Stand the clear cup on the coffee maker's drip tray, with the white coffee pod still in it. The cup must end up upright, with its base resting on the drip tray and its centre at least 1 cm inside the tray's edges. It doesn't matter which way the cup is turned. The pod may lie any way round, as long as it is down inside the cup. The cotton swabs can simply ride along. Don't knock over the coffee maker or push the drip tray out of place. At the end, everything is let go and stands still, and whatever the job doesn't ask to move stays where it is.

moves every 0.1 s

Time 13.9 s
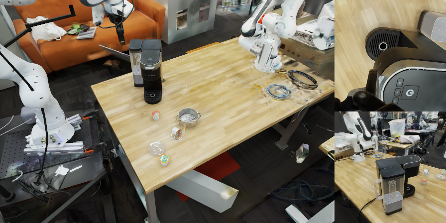C545 R441637514500597523478477595089e337571438

R507503493500502501460
R514505486501503502460
R529511472502507506460
R542516460503511508465
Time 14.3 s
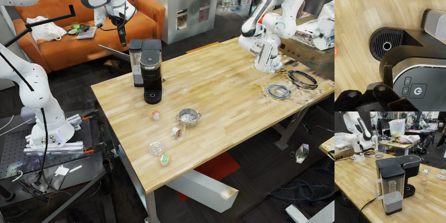C545 R445639509498597524483476596060e340571438

R554522450505515512475
R560523447507518515485
R564524447509520518495
R564524448509522520500
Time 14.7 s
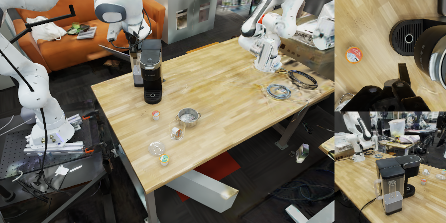C545 R461648492491595531506470595040e352570441

R564525450509524522500
R564526451509525523500
R564528452510526524500
R565529452510528525500
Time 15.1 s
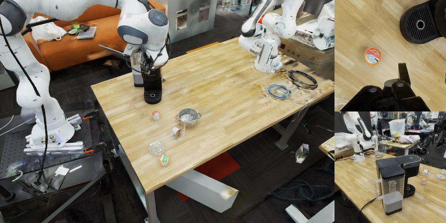C545 R478657475482588543537465586040e373572443

R565531452510529525500
R565533452510529526500
R564537452510529526500
R564539452509528525500
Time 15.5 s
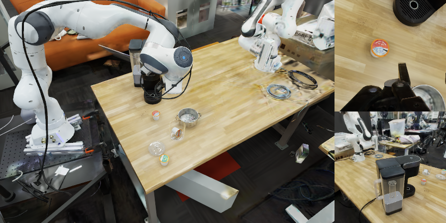C545 R494669460478578559569470566040e396582441

R563544454509527524500
R561546455509526524500
R558551457509524523500
R555555459509523522500
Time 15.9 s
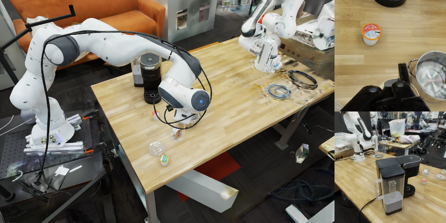C545 R510685446481568571590483541040e416601433

R550561463508521520500
R546565467508519518500
R537563475506514514500
R531561481505510511500
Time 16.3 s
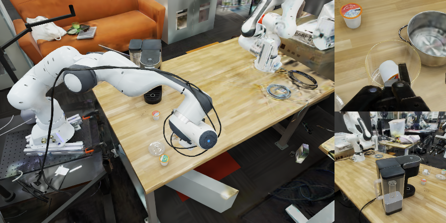C545 R521707436485561578598496522040e427623424

R523546489504505507500
R517532494503503505500
R512513498502501503500
R509499499
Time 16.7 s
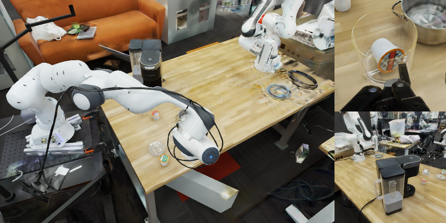C545 R524720434485559579598499519040e430638419

R507490500
R506488499
R504489499
R502491499502501502500
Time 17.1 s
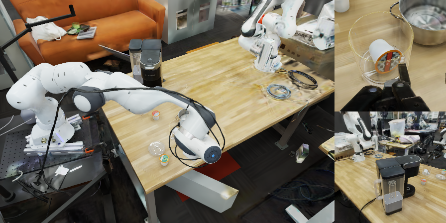C545 R526719434485559579598500519040e431640419

R502494499
R502497499
R502499500
hold
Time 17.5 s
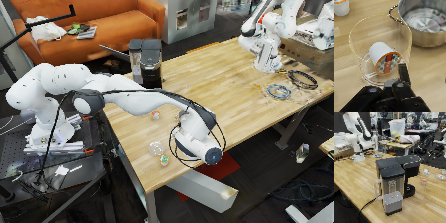C545 R526718433485558580598501518040e430642418

hold
hold
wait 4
R496501512
R493502523
